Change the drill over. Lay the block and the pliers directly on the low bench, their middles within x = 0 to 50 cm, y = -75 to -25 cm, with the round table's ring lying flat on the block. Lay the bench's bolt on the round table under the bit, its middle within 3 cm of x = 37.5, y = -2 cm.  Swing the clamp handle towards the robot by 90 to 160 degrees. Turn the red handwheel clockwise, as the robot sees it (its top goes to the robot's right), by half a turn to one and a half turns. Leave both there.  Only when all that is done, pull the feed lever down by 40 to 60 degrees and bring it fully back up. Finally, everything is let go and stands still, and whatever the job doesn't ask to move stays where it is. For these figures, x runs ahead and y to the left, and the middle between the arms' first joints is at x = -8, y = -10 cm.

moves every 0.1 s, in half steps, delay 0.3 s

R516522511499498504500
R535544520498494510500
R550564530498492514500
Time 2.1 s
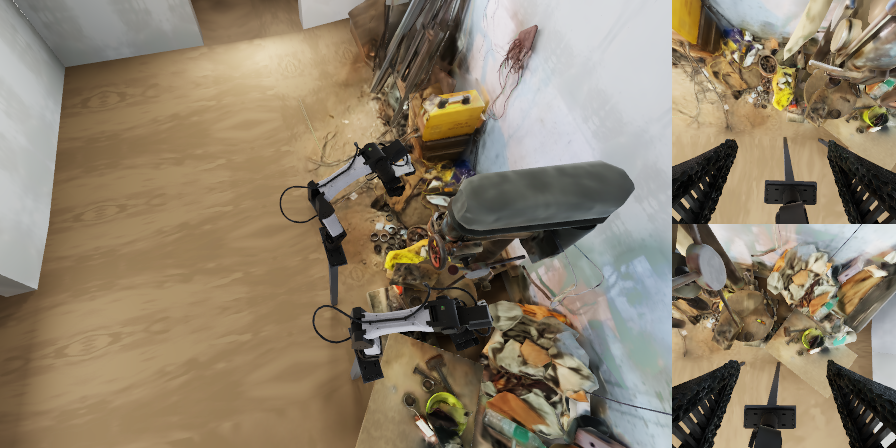C561 R596769301547587514529500404094 L558770436544589512530498405094

R545552524496494512500
R545550524497496508495
R547548524497496506495
R552562529496496510500
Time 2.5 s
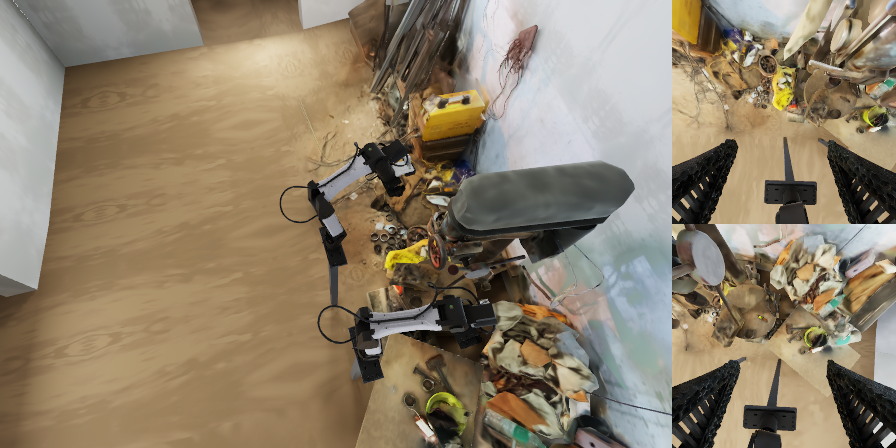C561 R601777304539591515533502406094 L558770436544589512530498405094

R543552523497496508500
R543554523497498508500
R543552523495496505500
R550564530495496507500
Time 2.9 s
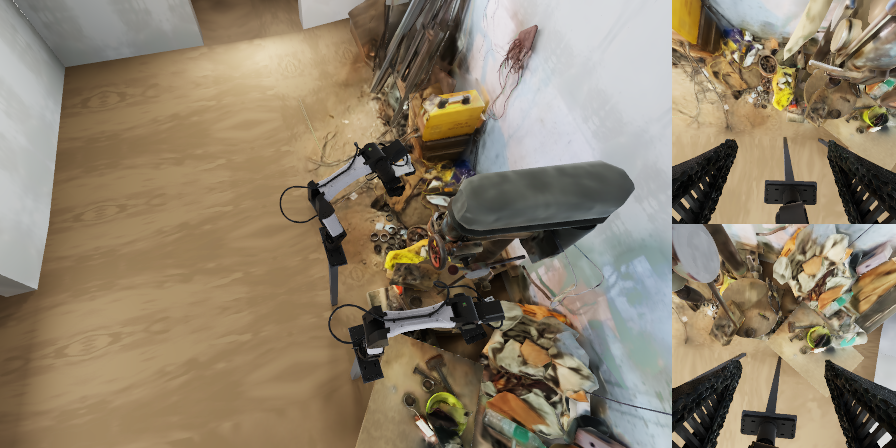C561 R608785308534593515536502407090 L558770436544589512530498405094

R539556523497496508500
R539558523497498508495
R541558523497498508495
R546570530496496510500
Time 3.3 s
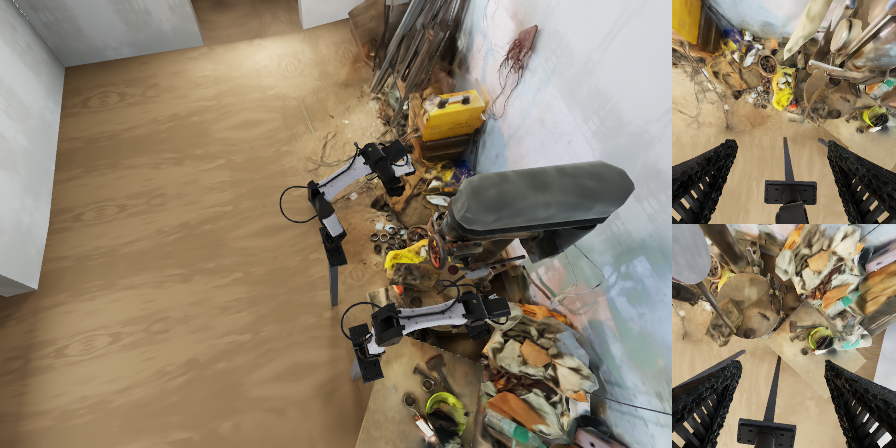C561 R614794312529594515539503408090 L558770436544589512530498405094

R537556524497496508500
R539552525497496504500
R543550525498496502500
R547564532497494506500
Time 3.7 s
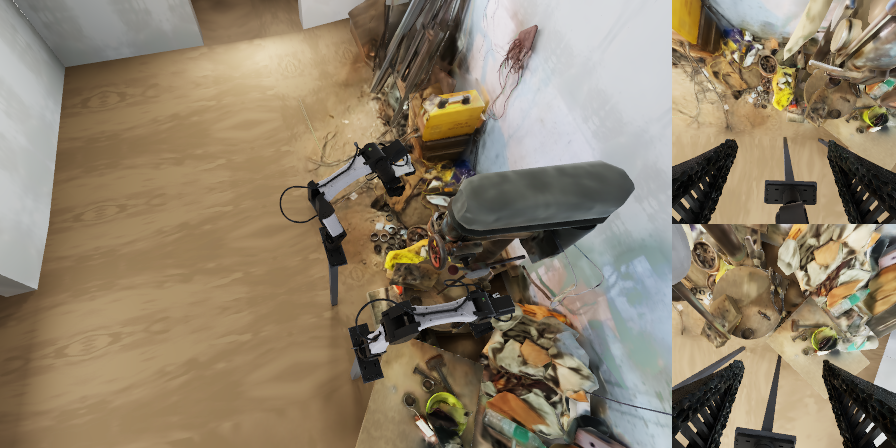C561 R620805316523596515541504409085 L558770436544589512530498405094

R539552525497496506500
R543548525498494502495
R546542528498494498495
R555554533500492500500
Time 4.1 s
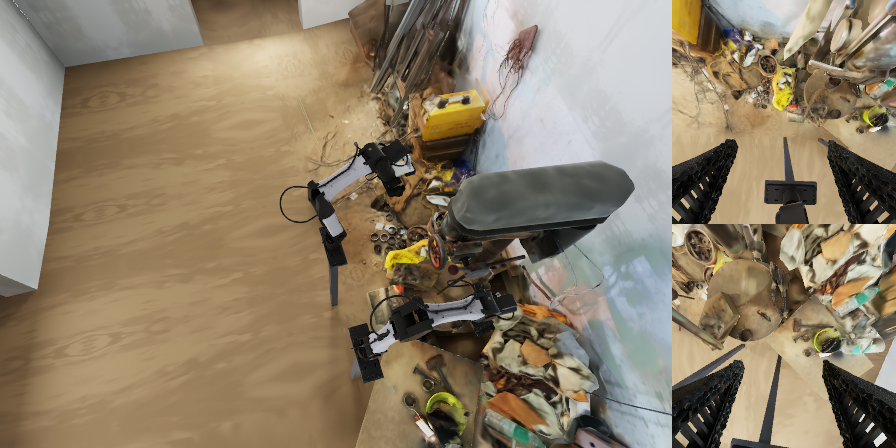C561 R625815319518597514543505410085 L558770436544589512530498405094

R542546527500494500500
R540550527500494502500
R542550529500492500500
R549562534502490500500
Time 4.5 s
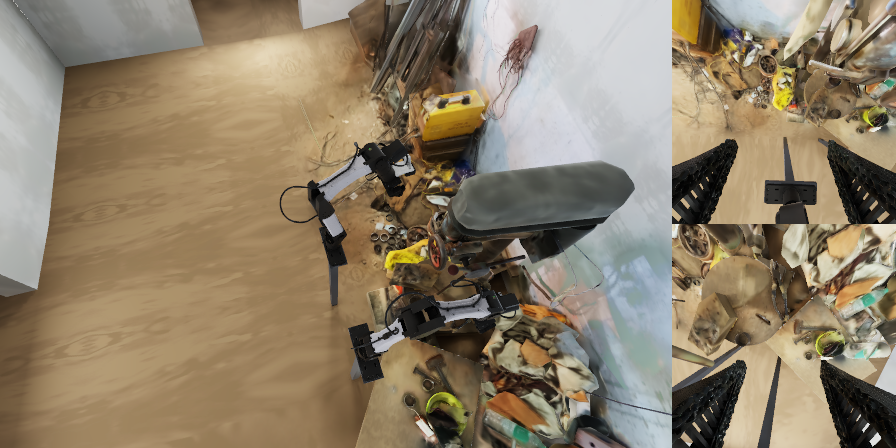C561 R631824322516598514544505410081 L558770436544589512530498405094

R536552528502492502500
R534554528502490502495
R540552531504488501495
R546564538506488501500
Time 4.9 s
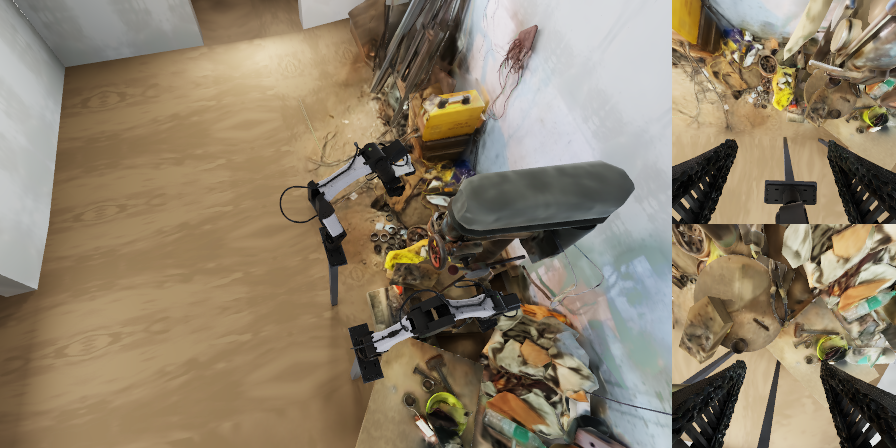C561 R636834325514598513545506411081 L558770436544589512530498405094

R531556533506488501500
R527560533506488503500
R531560533508488501500
R540570539508486499500
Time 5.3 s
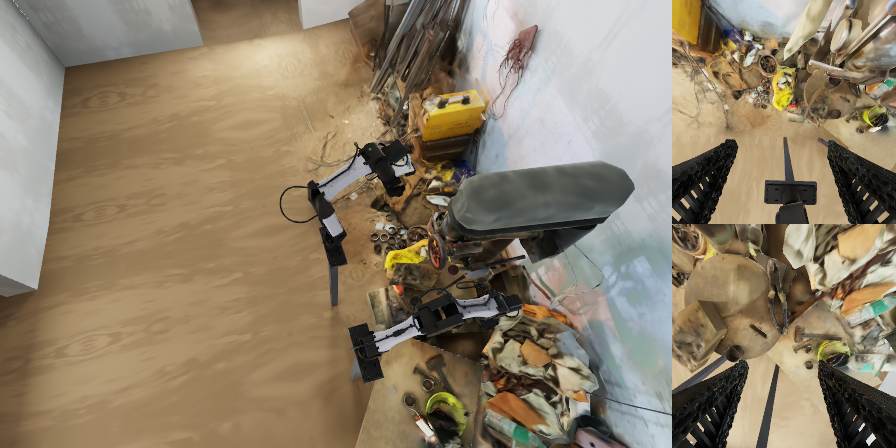C561 R642844327513598514547507412076 L558770436544589512530498405094

R527560533508488501500
R525562534506488501500
R528560537508488499500
R538572541509486497500
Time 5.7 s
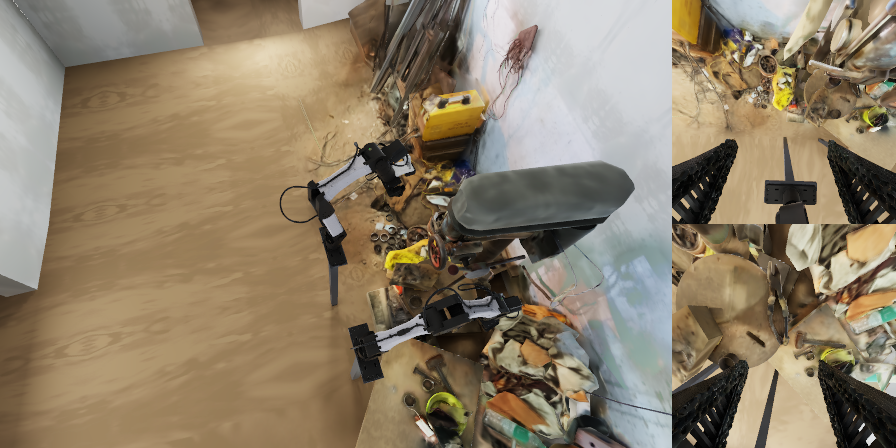C561 R646854330511598516549508413076 L558770436544589512530498405094

R523562534506488499500
R519566535506488499500
R522566540505488497500
R533574546505486495500
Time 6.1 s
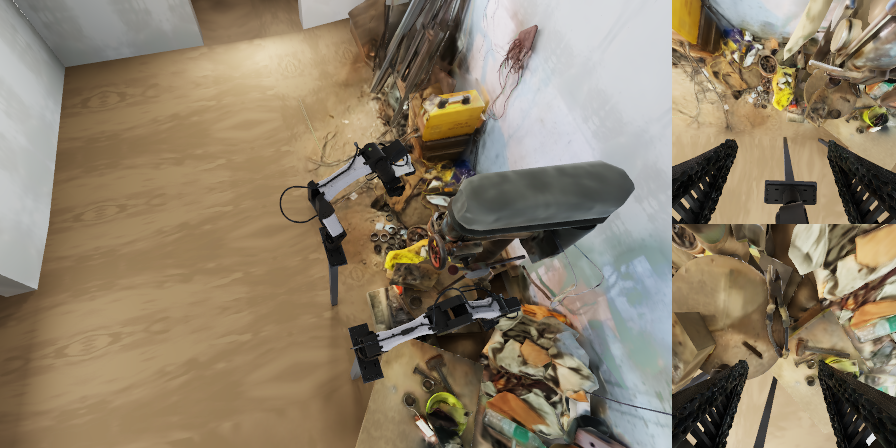C561 R651864333512598518552509415076 L558770436544589512530498405094

R522562538505488497500
R514564537502490498500
R512556538501490496500
R520554542499490492500
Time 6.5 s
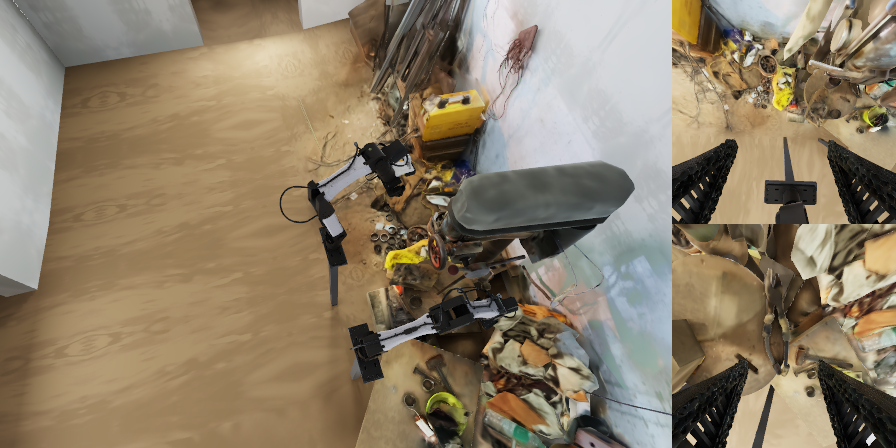C561 R655874337513597519555509417076 L558770436544589512530498405094

R512554538497490493500
R508542526497494495500
R509534520497496495500
R510528516495496495500
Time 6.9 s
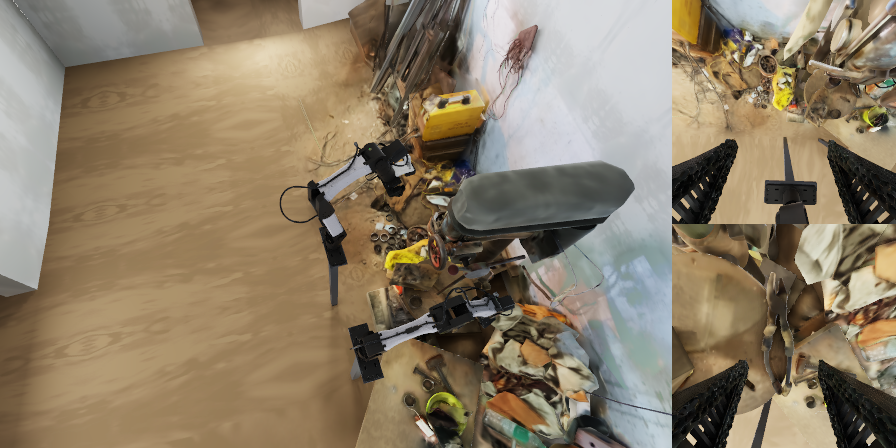C561 R657881342515597520557508419076 L558770436544589512530498405094

R510528516495496495500
R505530517494496497500
R501532516494498497500
R502530514494498497500
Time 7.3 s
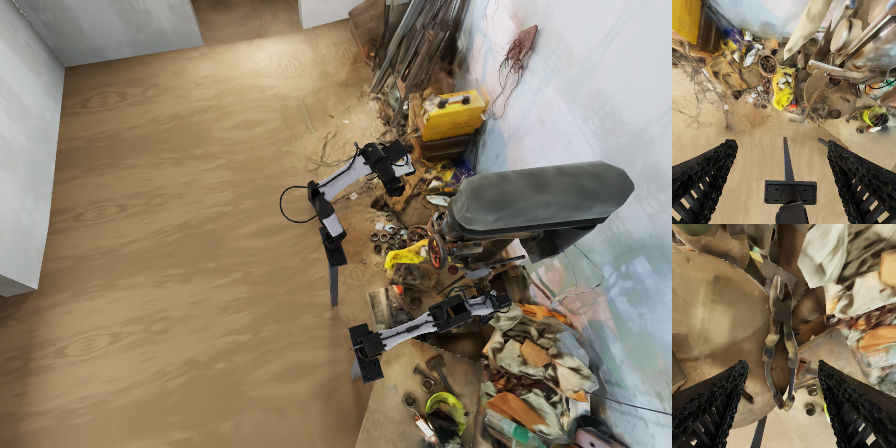C561 R659885344517596520559506419076 L558770436544589512530498405094

R500530514492498497500
R502524512494498497500
R501520508
R499516506
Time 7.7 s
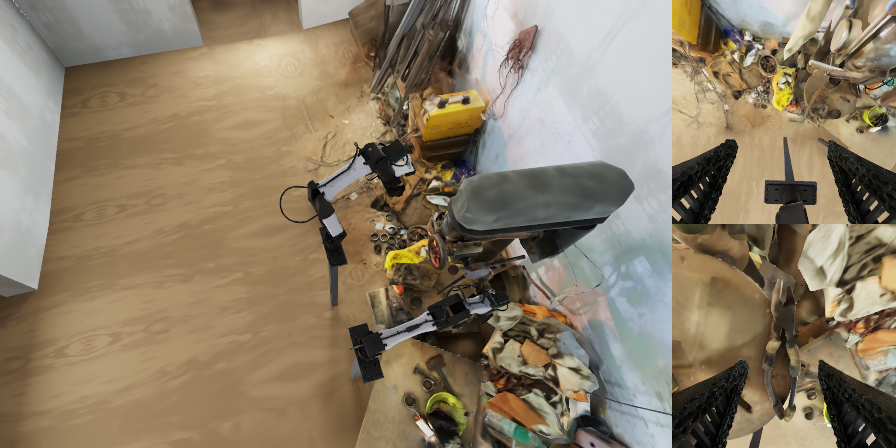C561 R659887346519597518560504420076 L558770436544589512530498405094

R499514504
R499514504
R497514504
R495514503
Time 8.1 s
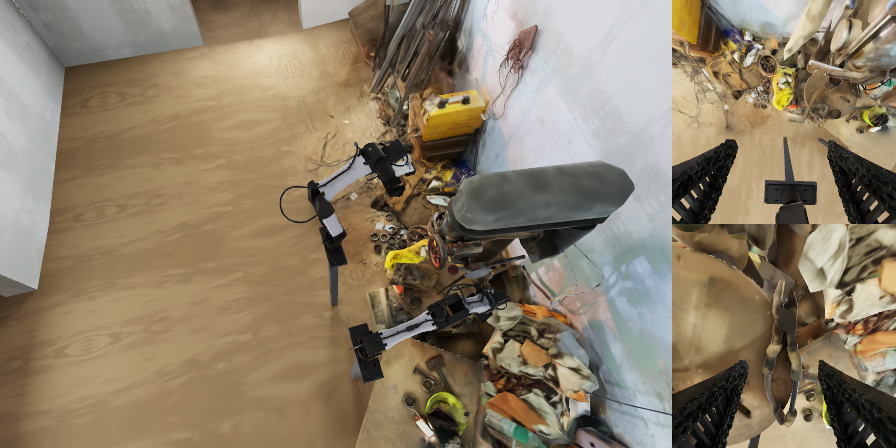C561 R659888346520596518560502420076 L558770436544589512530498405094

R496510501
R498504502
hold
hold
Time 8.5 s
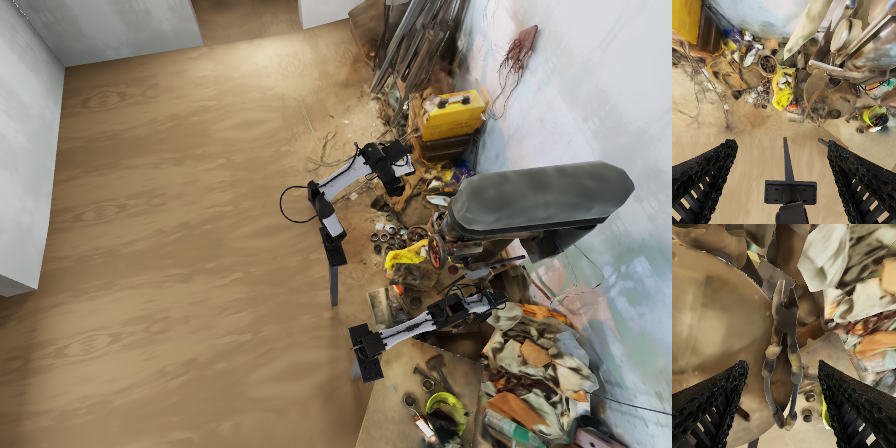C561 R659890347519597517561502420076 L558770436544589512530498405094

hold
R496502497
R493506495500498502500
R491512492500496502500
R487516492
R485522490
R484524489
R487520492
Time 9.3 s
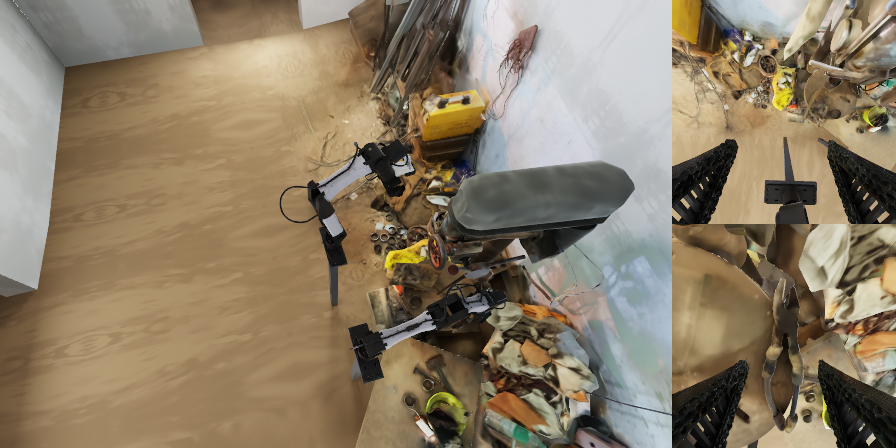C561 R659891347520597517561501420076 L558770436544589512530498405094

R491518492
R491518492
R493518493
R493522493
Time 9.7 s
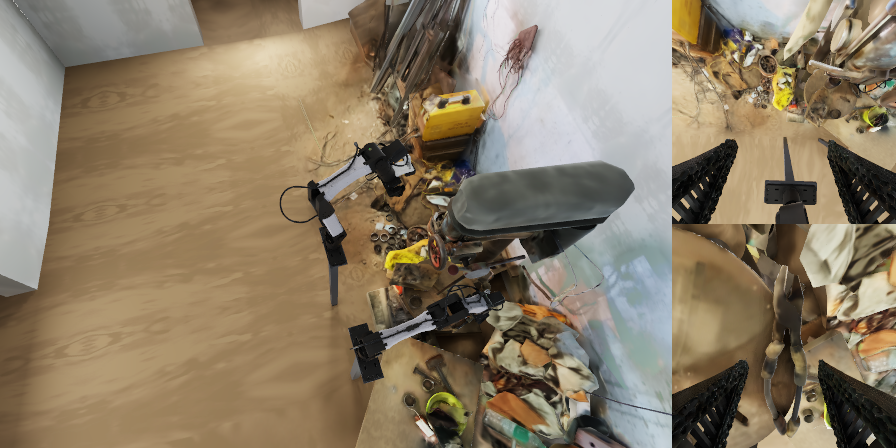C561 R657894346519597516560502420076 L558770436544589512530498405094

R493522493
R489528492
R489534492
R489532492
